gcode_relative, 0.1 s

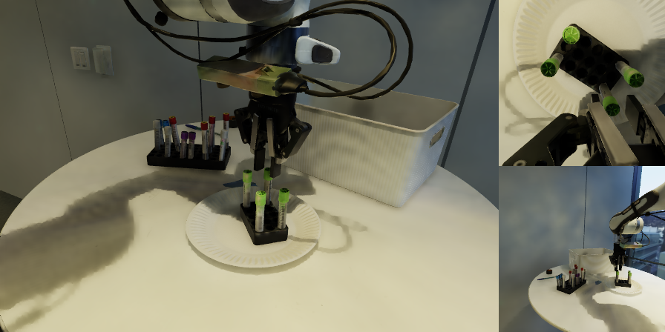R 426 -191 100, -2 1 -100, 31 95 0, 30. Camera -57 -355 346, 83 34 -44, 39 -92 3

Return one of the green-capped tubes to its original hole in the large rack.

G91 G1 X0.0 Y0.0 Z0.0 A0.0 B0.0 C0.0 S29.7
